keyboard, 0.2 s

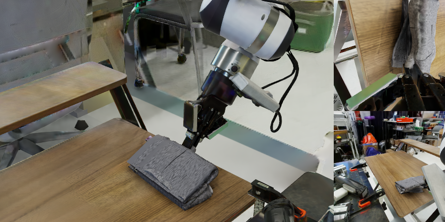R 48 576 923, -48 79 -39, -61 -62 -49, 9. Camera 630, 0 47 88, 100 0 0

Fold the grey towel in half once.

> a1 x9
